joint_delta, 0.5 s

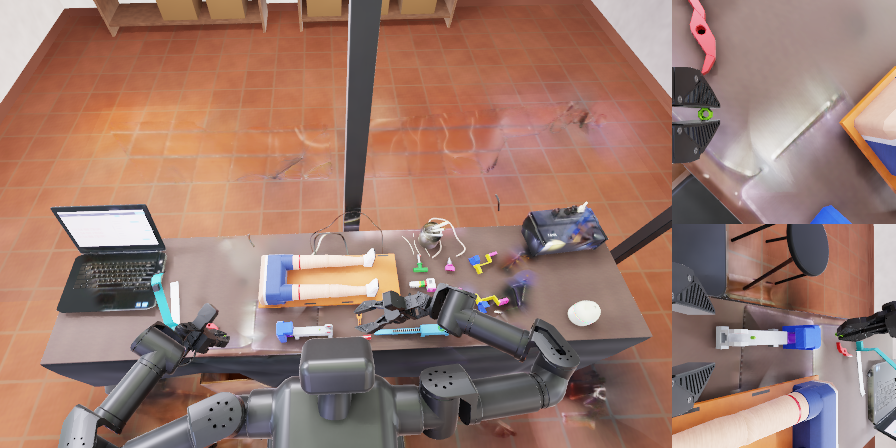R joints -57 -86 76 -138 -51 19 38, 295 -93 136, 0 76 -65, 100 0 0, 46. L joints -97 112 -110 -136 51 54 -27, 282 382 37, 25 -23 -94, -67 -75 0, 12. Camera -82 -1 1339, 53 -2 -84, -4 -100 0

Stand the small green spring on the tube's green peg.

R500500500500500500500501 L489415522498517502491489
